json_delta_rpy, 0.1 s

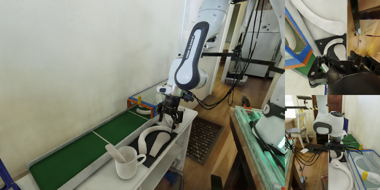R 417 -31 65, 9 27 -96, -87 49 5, 87. Camera 318 571 514, 33 -85 -42, -93 -36 0

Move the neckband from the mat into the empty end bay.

{"arm": {"position": {"x": 3.5, "y": -4.4, "z": 5.9}, "rotation": {"roll": -2.4, "pitch": 1.9, "yaw": -8.4}, "grip": 0.54}}
